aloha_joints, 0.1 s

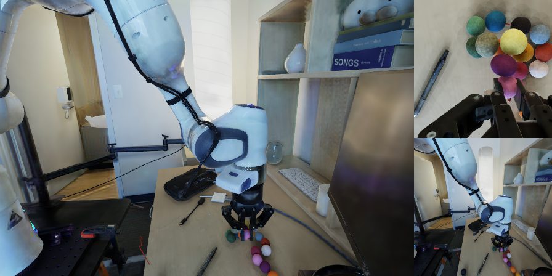R joints -4 33 8 -121 -13 153 105, 572 48 53, 0 -1 -100, 100 -4 0, 18. Camera 452 -386 456, 5 96 -28, 100 -6 -3
[-0.072, 0.567, 0.141, -2.106, -0.228, 2.671, 1.839, 0.21]

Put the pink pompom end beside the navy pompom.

[-0.112, 0.380, 0.186, -2.126, -0.145, 2.501, 1.791, 0.00]
